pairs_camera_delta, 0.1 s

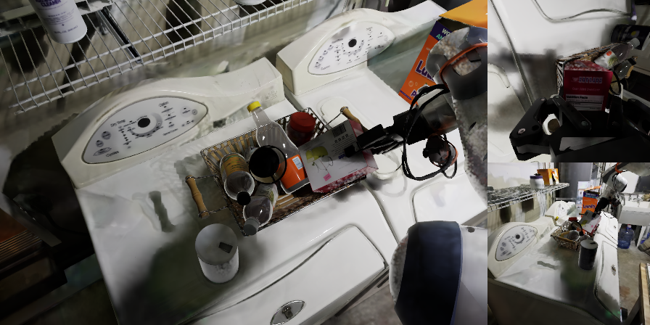R 258 -19 783, -69 43 58, -67 -9 -73, 66. Camera 773, 0 -56 -83

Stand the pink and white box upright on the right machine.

position x=-2 y=+1 z=-3 rotation rx=+0.5 ry=+0.1 rz=+0.3 grip=-39
